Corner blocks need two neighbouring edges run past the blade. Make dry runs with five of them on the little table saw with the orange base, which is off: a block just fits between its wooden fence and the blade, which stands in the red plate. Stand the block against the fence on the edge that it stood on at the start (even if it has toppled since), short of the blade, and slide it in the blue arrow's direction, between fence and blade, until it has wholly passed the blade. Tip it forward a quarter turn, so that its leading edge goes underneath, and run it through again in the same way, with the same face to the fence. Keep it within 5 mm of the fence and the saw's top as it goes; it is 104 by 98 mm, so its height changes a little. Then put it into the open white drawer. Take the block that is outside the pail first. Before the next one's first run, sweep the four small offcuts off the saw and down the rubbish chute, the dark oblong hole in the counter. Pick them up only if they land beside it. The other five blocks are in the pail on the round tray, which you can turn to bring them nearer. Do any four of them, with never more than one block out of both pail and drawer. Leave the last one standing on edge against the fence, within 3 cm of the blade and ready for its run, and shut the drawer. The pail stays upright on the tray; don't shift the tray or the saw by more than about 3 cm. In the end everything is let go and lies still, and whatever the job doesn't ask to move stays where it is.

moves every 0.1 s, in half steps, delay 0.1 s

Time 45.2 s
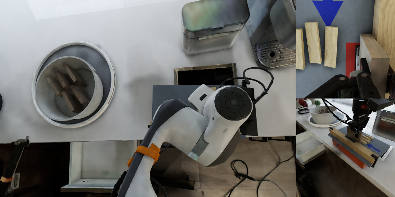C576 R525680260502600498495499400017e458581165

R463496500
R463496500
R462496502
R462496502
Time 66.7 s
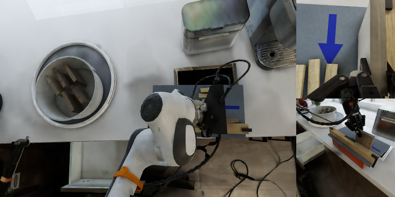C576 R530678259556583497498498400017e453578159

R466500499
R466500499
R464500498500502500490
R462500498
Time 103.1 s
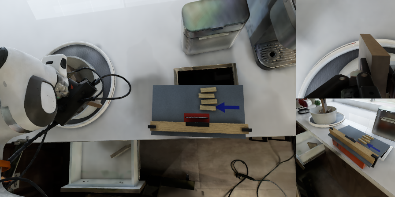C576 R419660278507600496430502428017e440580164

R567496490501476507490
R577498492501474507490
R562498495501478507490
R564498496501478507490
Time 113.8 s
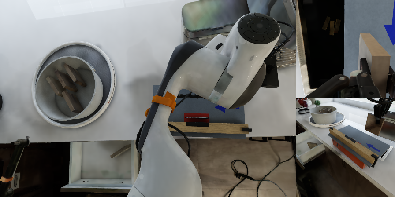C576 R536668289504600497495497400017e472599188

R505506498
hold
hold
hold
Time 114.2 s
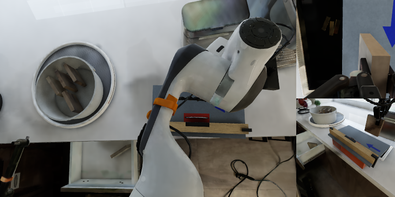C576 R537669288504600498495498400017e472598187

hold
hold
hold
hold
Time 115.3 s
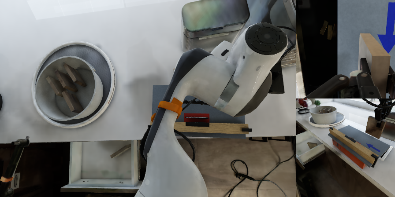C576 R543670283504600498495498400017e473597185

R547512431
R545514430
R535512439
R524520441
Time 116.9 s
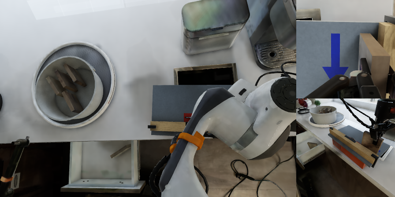C576 R551679261504600497496497400017e472589174

R501498487
R504496491
R505496493
R504496495
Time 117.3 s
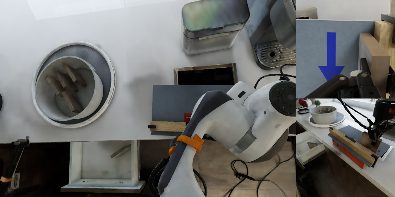C576 R551679259504600497496497400017e471588173

hold
hold
R497500503
R497500503
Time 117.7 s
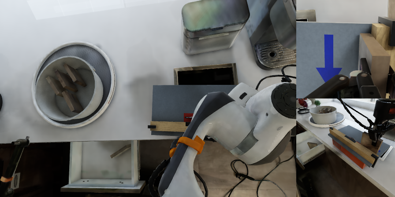C576 R551679259504600497496497400017e471588172

hold
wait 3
R494500500
R487502499
R481502499
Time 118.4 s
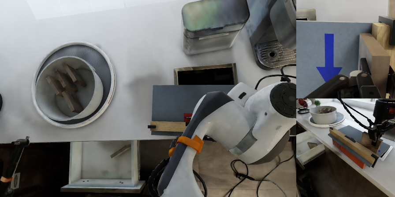C576 R551679259504600497496497400017e470588172

R477502497
R481500499
R487500499
R494498500
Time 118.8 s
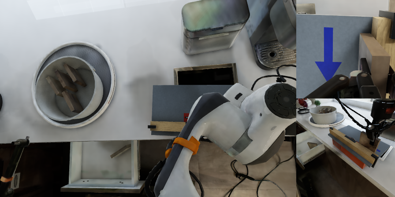C576 R549679259504600497497497400017e469587172

hold
hold
R491500501
R487500499501504503490
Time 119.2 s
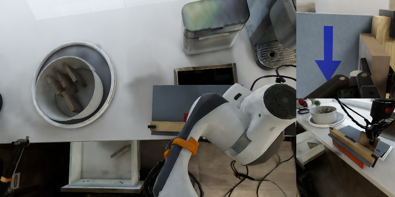C576 R548679259504600497497497400017e469587171

R487500499
R489500500
R491500501
R493500501
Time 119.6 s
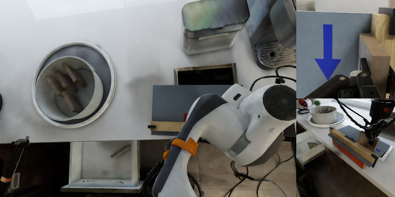C576 R548679258504600498497498400017e469587171

R493500501
R493500501
R495500502
hold
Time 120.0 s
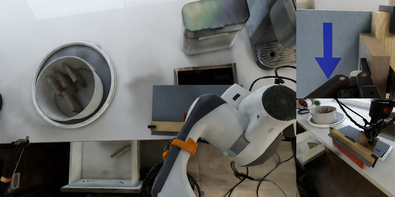C576 R547679258504600498496498400017e469586171

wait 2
R496498499
R493498497
R488500497
R484500498
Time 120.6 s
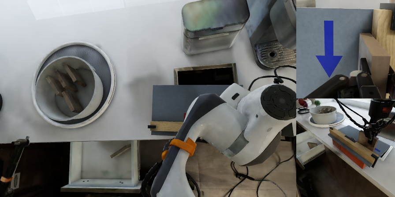C576 R546679259503600498496498400017e468586171

R479500498
R477500499
R472500500
R470500501
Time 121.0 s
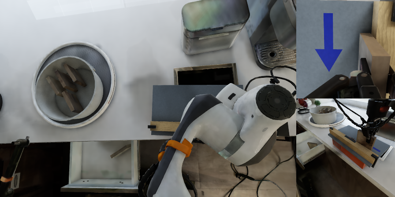C576 R543679259502600498496498400017e467585169

R468500500
R465500501
R465500501
R467500502
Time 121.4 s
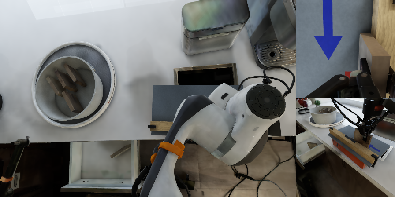C576 R538679259502600497495497400017e466584168

R467500502
R467500502
R467500502502500494490
R465500501502500494490
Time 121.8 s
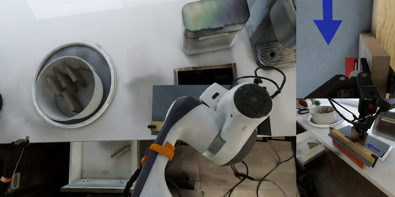C576 R531679259501600497495497400017e463583166

R465500501502500494490
R463500500500498494490
R465500501500498494490
R465500501500498494490
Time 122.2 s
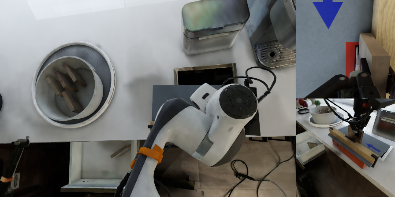C576 R524679260501600498495498400017e460581164

R467500502500498494490
R467500502500498494490
R467500502500498494490
R467500502500500494490
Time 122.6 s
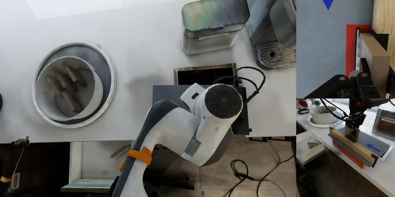C576 R517679260500600498495498400017e458580162

R468500500501500492490
R468500500501498492490
R468498500500498494490
R467498502500498494490
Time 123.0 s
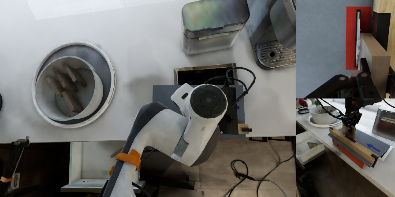C576 R512679260501600498495498400017e456579160

R469498503500498494490
R468498504500498494490
R468498504500498494490
R468498504501498492490
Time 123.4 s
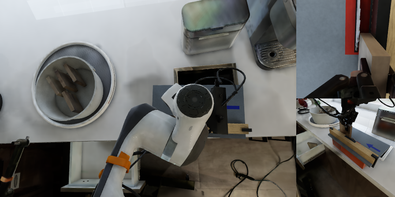C576 R504679260500600497495497400017e454578158

R469498503503498493490
R469498503503498493490
R482498501502498494490
R484498502502500494490
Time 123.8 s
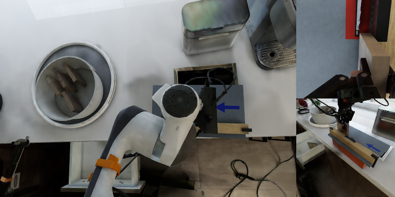C576 R498679260501600498495498400017e452578157

R485498505502500494490
R485500505
R490500504
R490498504
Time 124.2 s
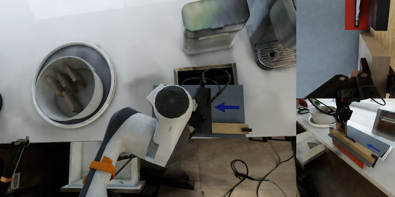C576 R495679260501600498495498400017e451577156

R491498505
R490498504
R494498504
R495496507500498494490
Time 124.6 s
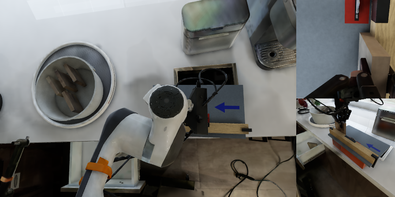C576 R493679261501600498495498400017e450577155

R497496507502498494490
R501496507502498494490
R504496506500498494490
R507496505500498494490
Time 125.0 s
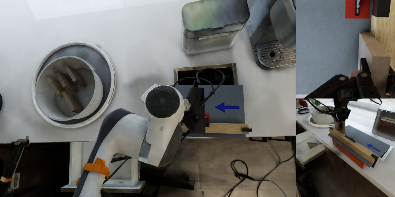C576 R491679261501600498495498400017e450577155

R509498506500498494490
R509498506502498494490
R509498506502498494490
R507498505
R505498504
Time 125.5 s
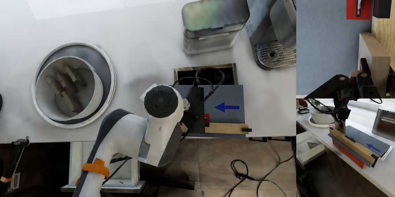C576 R492679261503600498495498400017e450577155

R504498501
hold
hold
hold
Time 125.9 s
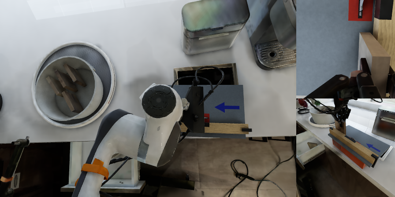C576 R492678262504600499496499400017e450577155

hold
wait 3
R500506500499500502490
R501510498499500504490
R501510498
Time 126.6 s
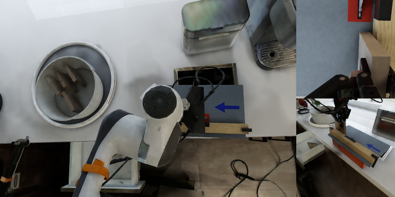C576 R492679261504600499495499400017e450577155

R500508500
R499506504499498504523
R499504504499498504523
R498504506499498504523
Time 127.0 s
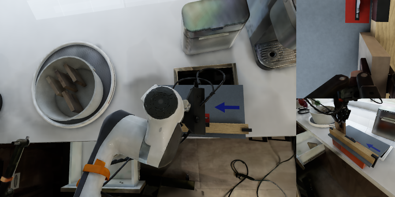C576 R492679261504600498495498400025e450577155

R498504506499498504515
R498504506499498504506
R499502504
R500500504
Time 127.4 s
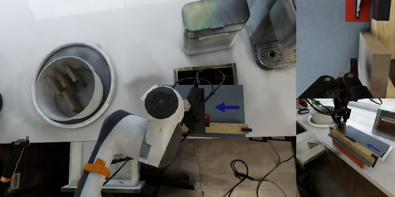C576 R492680261503600498495498400040e450577155

R503498503
R501496503
R503498499
hold
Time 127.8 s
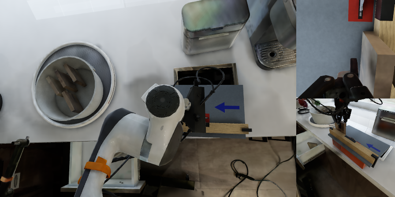C576 R492680262502600498496498400040e450577156

R500498496
R499500497500500515500
R499500497503500529500
R504500500502502542500
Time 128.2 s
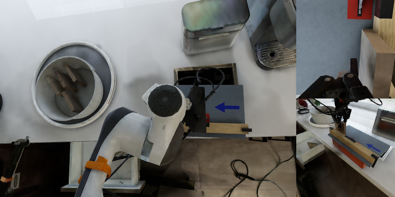C576 R491680261496600498496498400040e451578156

R511500500503502546500
R509502504503500551500
R506504507503500551500
R505504509503500551500
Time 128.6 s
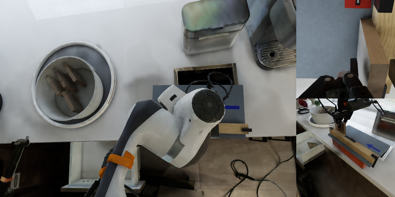C576 R491679260473596500496499400040e455579159

R505504509501500550500
R505504509501500550500
R508504507501500552500
R508506507502500553500
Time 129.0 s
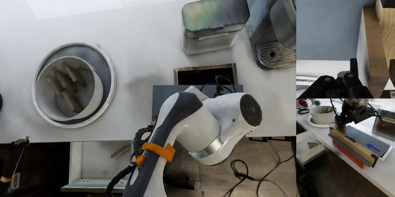C576 R491679260447585502496500400040e462582166

R510506506502500553500
R510506506501500552500
R510506506501500552500
R510508506498500536500
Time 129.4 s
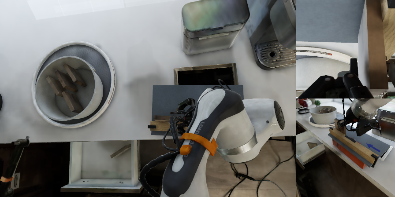C576 R491678260423564504495501400040e472589173

R510508506499500519500
R507506505497498507500
hold
R500496500498500499460
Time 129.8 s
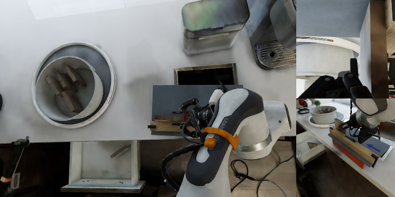C576 R493679261418557504496501400040e477593177

R500500500498500499460
R499502497496502499463
R500504496496502499472
R500504496496502499481
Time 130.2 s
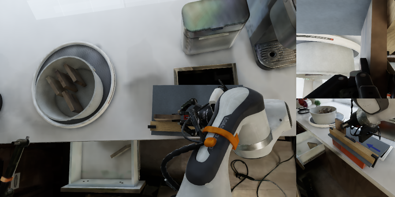C576 R492679262418557504496501400018e477593177

R500504496496502499483
R500504496496502499483
R500504496496502499483
R500504496
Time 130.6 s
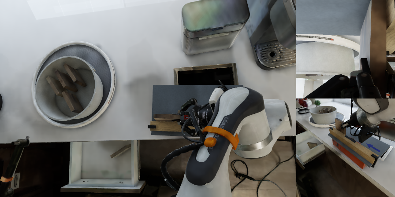C576 R492679262418557504496500400017e477593177

R500504496
R500504496
R500504496
R500504496
R500504496
R500504496
R500504496
R500504496
R499504497
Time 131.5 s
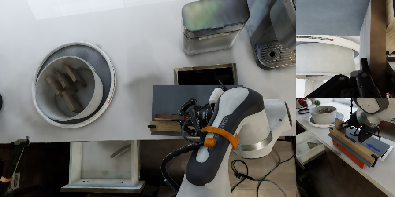C576 R492679262418557504495500400017e477593177

R499504497
R501504498
hold
hold
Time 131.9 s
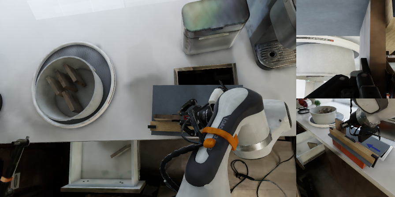C576 R492679261418558504495500400017e476592176

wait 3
R502484501500498494490
R503466503503496486490
R511438509505496472490
R518410514506496459490
R527400519507498451490
R532400523506500447490
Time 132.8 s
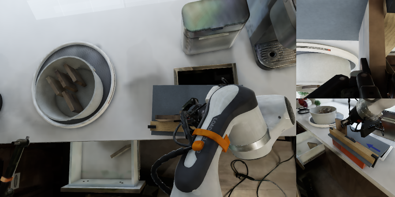C576 R496673261430571501498500400017e472589173

R541414527505500446490
R547430528504502448490
R559446526504502448490
R569456526503502449490
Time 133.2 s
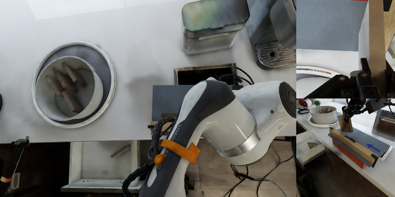C576 R504664262455589500499500400017e465584168

R576462524503500449490
R579466523503500449490
R580472521503500449490
R581476520503502449490
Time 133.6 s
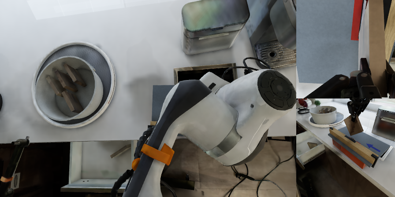C576 R516662263479598499500499400017e462582166

R578484516503502449490
R576490515503502449490
R570498513503502449490
R566504512505502450490
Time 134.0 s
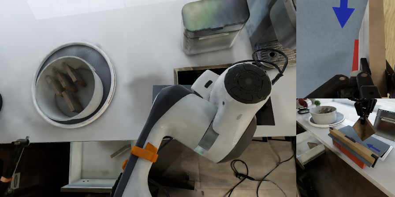C576 R532663265512599498501498400017e460582165

R560512511505502450490
R554516511505502450490
R544524509503504449490
R537530510504504452490
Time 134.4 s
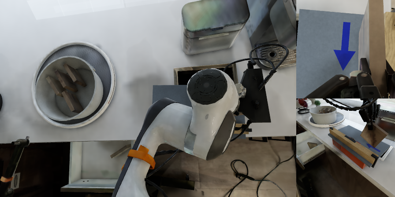C576 R542668266540592498501497400017e459581165

R524538505504504463490
R517540500506502474490
R516530498506504485490
R514518493506504491490
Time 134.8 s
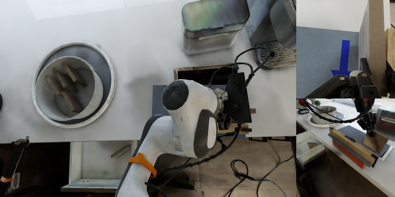C576 R543676265555583498503496400017e459581165

R511506489506506496490
R507498488505506498490
R505494487504506500490
R504490489504506500490
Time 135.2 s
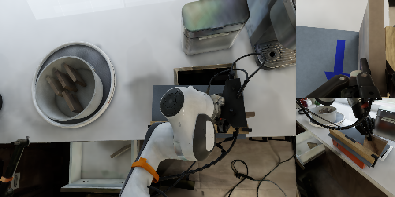C576 R544679263557582498503496400017e458581165

R503492486504506500490
R502492484506506500490
R500492483506506500490
R501494481504508501490
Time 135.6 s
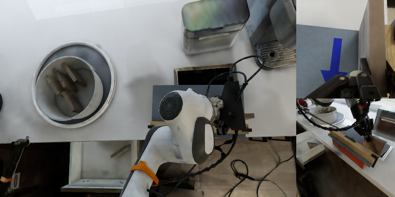C576 R543679261557582499503497400017e458581164

R502492486504508501490
R504492491504506501490
R504492495504506501490
R506492496504506501490
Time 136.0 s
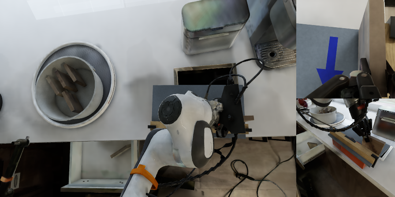C576 R543679259557582499503497400017e457580162

R507492499502506501490
R507492499502506501490
R507492499502506501490
R504492501502506501490
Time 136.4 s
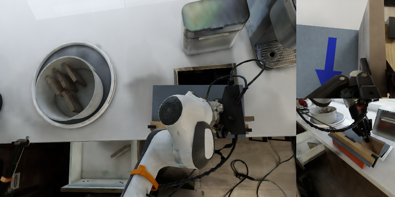C576 R543679259557582499502497400017e457580162

R500492504
R498492506
R498492506
R500494504
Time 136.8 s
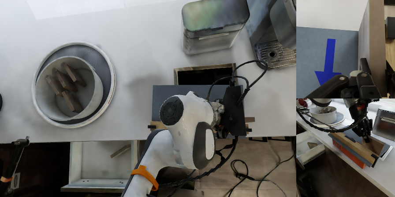C576 R543679259557582499500499400017e457580162

R504494501
R504496501
hold
hold
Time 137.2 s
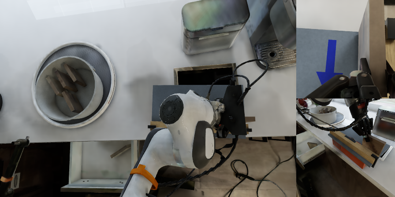C576 R544678259557582499500499400017e457580162

hold
hold
hold
hold
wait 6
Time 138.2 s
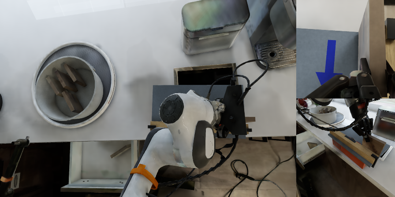C576 R544678259557582498500498400017e457580162

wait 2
R494500500
R486502497
R482502497499500502490
R477502493
R476502490501504503490
R478502489
